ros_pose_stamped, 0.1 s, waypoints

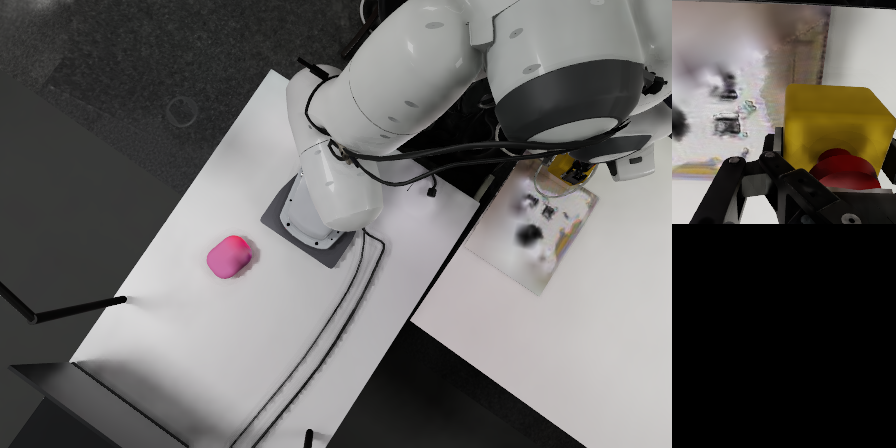R 432 343 61, 17 0 -99, 1 100 0, 71. Camera 89 -130 954, -4 6 -100, 83 56 0
pose: {position: {x: 0.4318, y: 0.3428, z: 0.0606}, orientation: {x: 0.003, y: 0.996, z: -0.001, w: 0.085}}
gripper: {position: 0.0713}

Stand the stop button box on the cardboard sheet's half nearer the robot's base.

pose: {position: {x: 0.4357, y: 0.2810, z: 0.0698}, orientation: {x: 0.002, y: 0.996, z: -0.001, w: 0.086}}
gripper: {position: 0.0309}
